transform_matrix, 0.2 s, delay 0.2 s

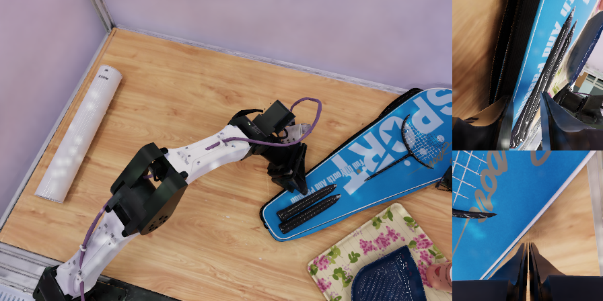R 486 -469 31, 38 -12 -92, -29 -96 0, 0. L 375 -123 35, -15 -82 -55, -7 -54 84, 23. Camera 145 6 745, 36 10 -93, 28 -96 0
right matrix: 0.878 -0.286 0.383 0.486 -0.262 -0.958 -0.116 -0.469 0.400 0.002 -0.917 0.031; gripper: 0.000
left matrix: 0.986 -0.070 -0.152 0.375 -0.165 -0.542 -0.824 -0.123 -0.025 0.837 -0.546 0.035; gripper: 0.023

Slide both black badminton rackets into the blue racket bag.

right matrix: 0.885 -0.263 0.385 0.486 -0.240 -0.965 -0.107 -0.454 0.399 0.002 -0.917 0.031
left matrix: 0.992 -0.044 -0.119 0.345 -0.123 -0.548 -0.827 -0.095 -0.028 0.835 -0.549 0.034; gripper: 0.021
